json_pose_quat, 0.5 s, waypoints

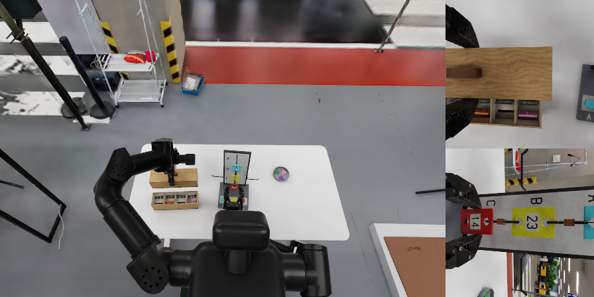R 476 -5 92, 99 -5 -16, -5 -100 0, 44. L 488 316 149, 4 2 -100, -99 -9 -4, 74. Camera -123 37 1324, 57 2 -82, 4 -100 0
{"right": {"position": [0.476, -0.005, 0.092], "rotation": [0.016, 0.762, -0.017, 0.647], "gripper": 0.044}, "left": {"position": [0.488, 0.316, 0.149], "rotation": [0.021, -0.739, 0.674, -0.010], "gripper": 0.074}}

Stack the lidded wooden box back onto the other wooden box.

{"right": {"position": [0.476, -0.004, 0.092], "gripper": 0.000}, "left": {"position": [0.470, 0.318, 0.150], "rotation": [0.025, -0.739, 0.673, -0.014], "gripper": 0.033}}
